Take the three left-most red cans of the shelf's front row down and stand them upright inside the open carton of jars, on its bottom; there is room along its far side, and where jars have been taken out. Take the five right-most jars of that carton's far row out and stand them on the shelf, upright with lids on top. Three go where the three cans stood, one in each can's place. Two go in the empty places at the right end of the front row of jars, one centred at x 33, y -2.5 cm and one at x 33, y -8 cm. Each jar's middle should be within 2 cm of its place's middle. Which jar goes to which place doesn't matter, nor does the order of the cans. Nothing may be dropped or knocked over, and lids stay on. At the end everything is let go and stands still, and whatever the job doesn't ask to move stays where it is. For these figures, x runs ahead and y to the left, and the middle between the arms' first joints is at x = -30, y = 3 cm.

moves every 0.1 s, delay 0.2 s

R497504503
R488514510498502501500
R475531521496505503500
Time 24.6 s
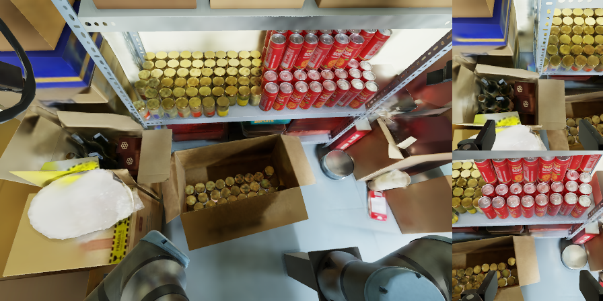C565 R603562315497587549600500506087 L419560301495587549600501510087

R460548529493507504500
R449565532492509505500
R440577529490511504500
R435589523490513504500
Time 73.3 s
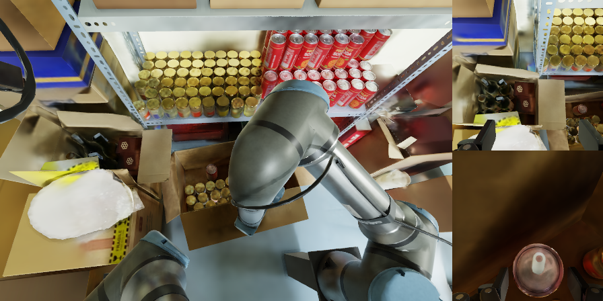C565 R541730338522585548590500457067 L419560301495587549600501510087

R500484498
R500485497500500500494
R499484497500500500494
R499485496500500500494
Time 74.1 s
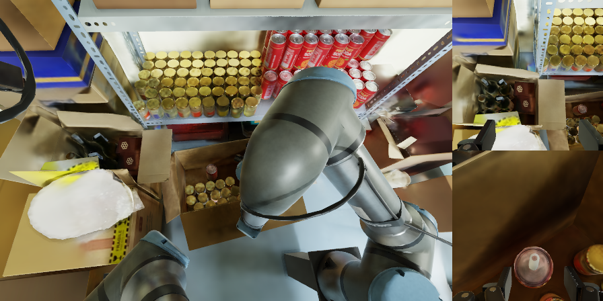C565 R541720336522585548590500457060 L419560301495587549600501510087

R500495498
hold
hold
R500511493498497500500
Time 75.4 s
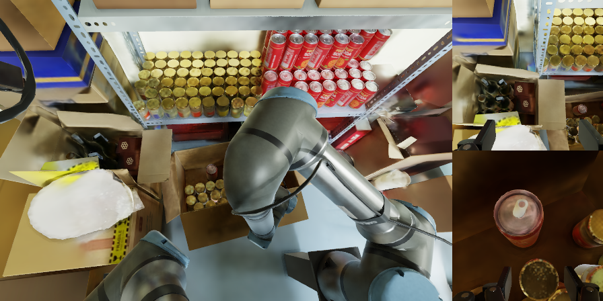C565 R542733322510591539597500474060 L419560301495587549600501510087

R501504500500501500500
R502508500500502500500
R501511501
R500511501
R500511501
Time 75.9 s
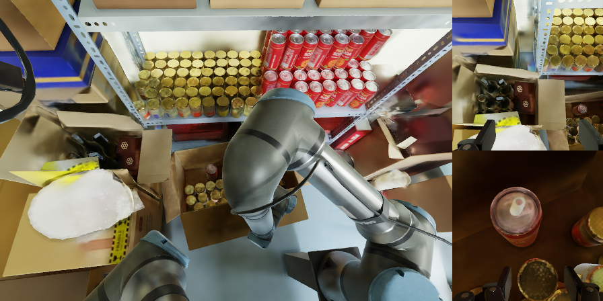C565 R542735322511591539596500473060 L419560301495587549600501510087

R500511500
R500507500
R499505501
R499504501
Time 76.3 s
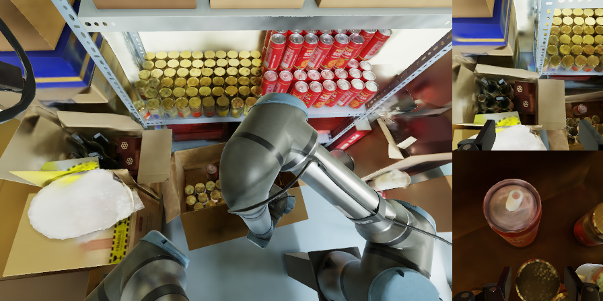C565 R543739322511591539596500472060 L419560301495587549600501510087

R499504501
hold
R500500500500500500469
R500499500500500500469
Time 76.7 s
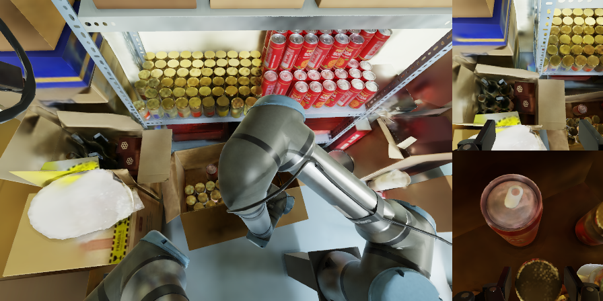C565 R542741322511591539596500472060 L419560301495587549600501510087

R500499500500500500469
R500499500500500500479
R499499500500500500479
R499499500500500500479
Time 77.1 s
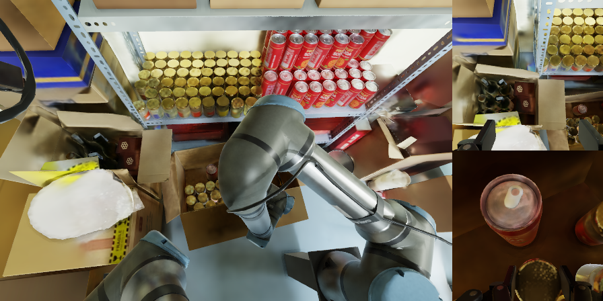C565 R542741322511591539596500472050 L419560301495587549600501510087

R497497502
R495495504
R493493506
R492492507
R493490507
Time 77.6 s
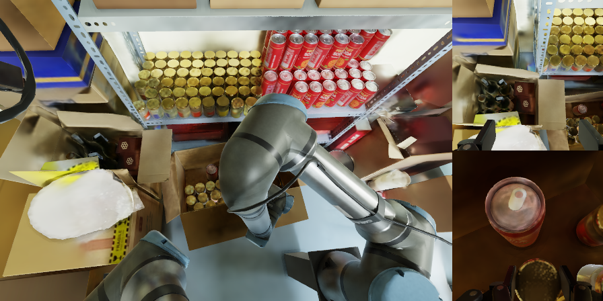C565 R541739323511591539596500472050 L419560301495587549600501510087

R493488506
R496492503
R498496501
hold
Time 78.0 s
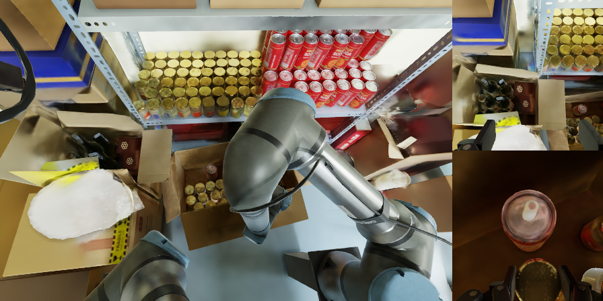C565 R539736325511591539596500472050 L419560301495587549600501510087

hold
R498496501
R493486502500497500490
R485470505499493500490
R478453506499489500490
R473439507499487500490
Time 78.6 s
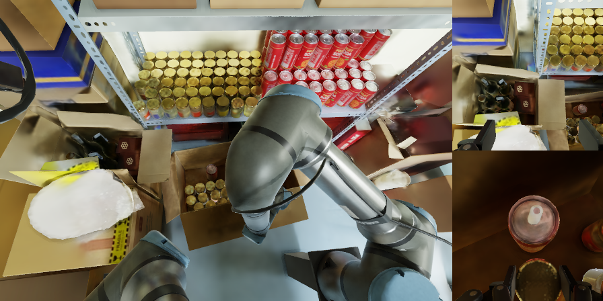C565 R538733326511591539597500474050 L419560301495587549600501510087

R474428505499486500490
R476421503499484500490
R481416499499482501490
R487415494500481501490
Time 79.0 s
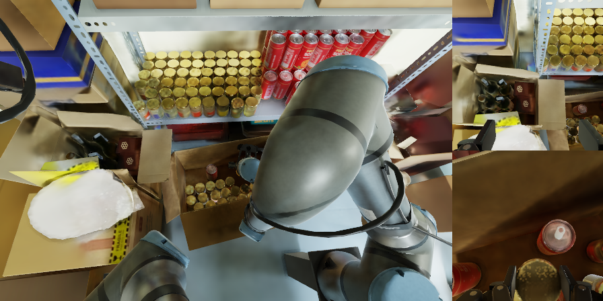C565 R529711328505592539599499490050 L419560301495587549600501510087

R493417490501481501490
R500423487501482500490
R504432485501483500490
R507441485501485500490
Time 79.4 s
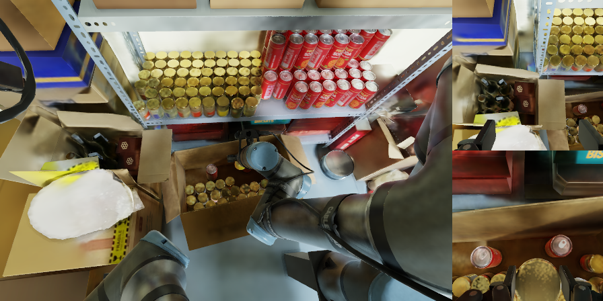C565 R525681325495592539599500513050 L419560301495587549600501510087

R508453486501488501490
R507466488501491501490
R505480492500494500490
R503491496
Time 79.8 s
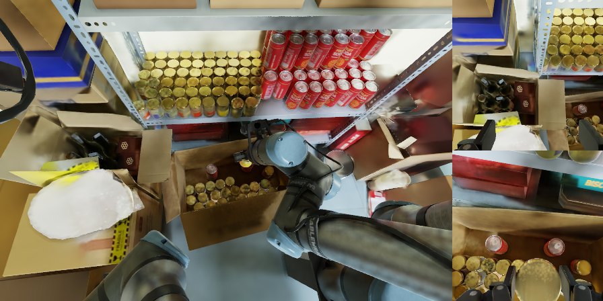C565 R527660320488592538595500530050 L419560301495587549600501510087

R500498499
hold
hold
hold
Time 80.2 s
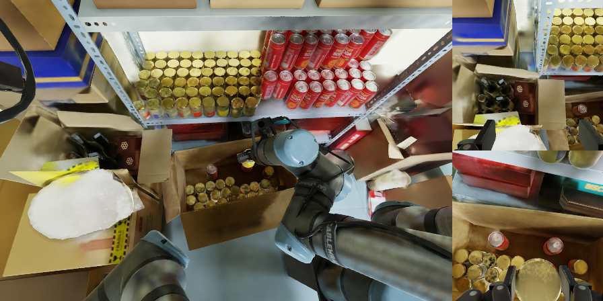C565 R528657319486592538594500534050 L419560301495587549600501510087

R500499507
R502495524500499500490
R507489549499498500490
R515485571499496499490
R526482586499496500490
R538480592500495500490
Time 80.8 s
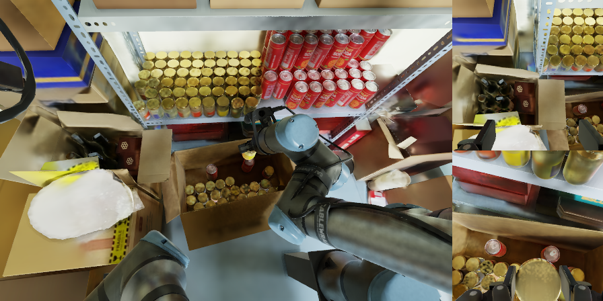C565 R530654330486592537593500536050 L419560301495587549600501510087

R547481587500496501490
R546484572501496500490
R533490547
R516495521
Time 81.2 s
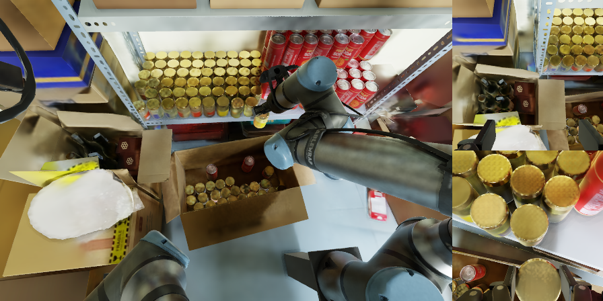C565 R543647361483592536591501541050 L419560301495587549600501510087

R504499505
hold
hold
hold
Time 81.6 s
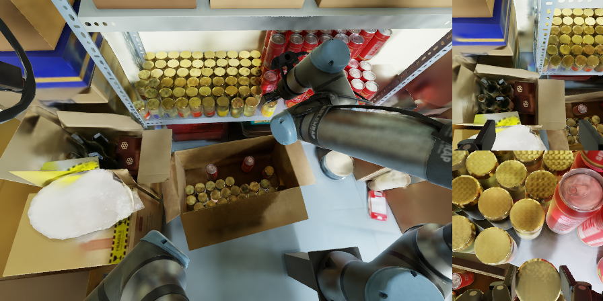C565 R549645370483591537591500542050 L419560301495587549600501510087

R500501505
R499502511
R499504515
R499505515
R500506515
R499506515
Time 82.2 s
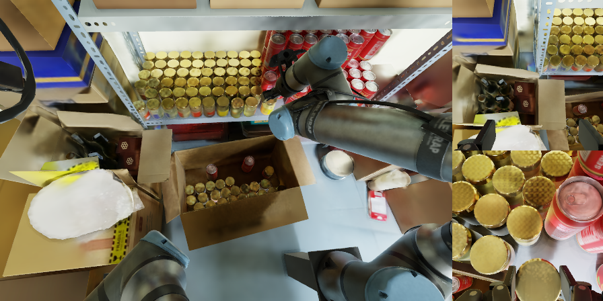C565 R549646373483591537591500542050 L419560301495587549600501510087

R499509512
R499511509
R500509505
R500505503
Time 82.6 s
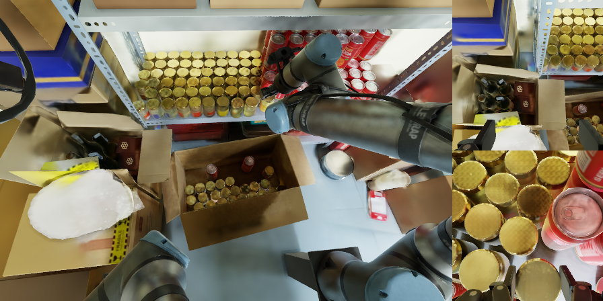C565 R548648378483592537591500542050 L419560301495587549600501510087

R500503501
R500503501
hold
R501500500500500500514
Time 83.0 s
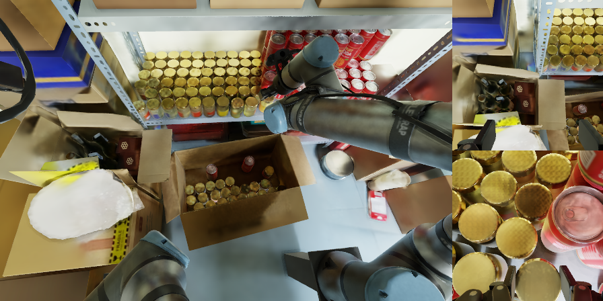C565 R548650379483592537591500542050 L419560301495587549600501510087

R501500500500500500505
R501500500500500500505
hold
R500497500
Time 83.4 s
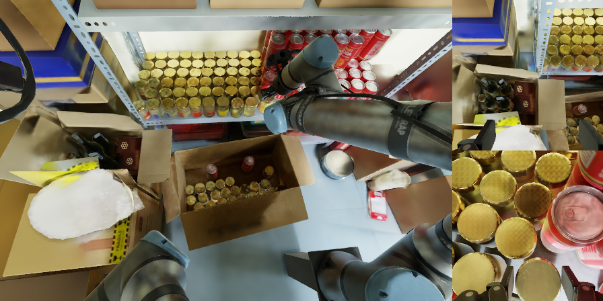C565 R548650379483592537591500542057 L419560301495587549600501510087

R500494500
R500489499
R500485499
R500483497501500500511
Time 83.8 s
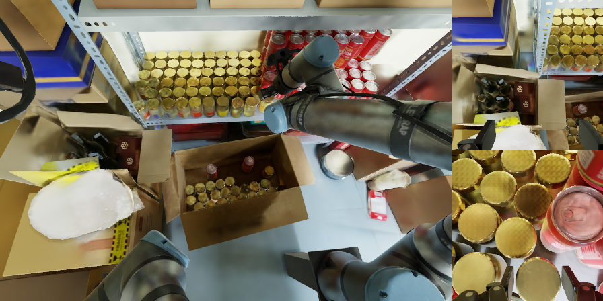C565 R549649379483592536591500542055 L419560301495587549600501510087

R500484496501500500511
R500485494500500500511
R500486492
R500491494
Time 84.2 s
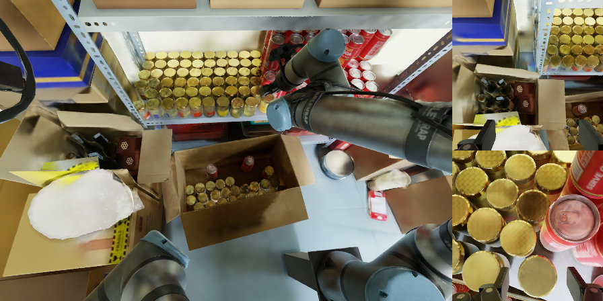C565 R549644378483591537591500542066 L419560301495587549600501510087

R499496497
hold
hold
R501500500500502500500
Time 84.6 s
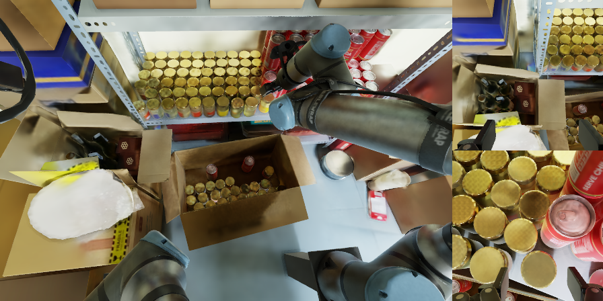C565 R549641376483591537591500542066 L419560301495587549600501510087

R506499501500506499500
R513497502500512499500
R519495502499518498500
R525493502500524499500
R529491502501528498500
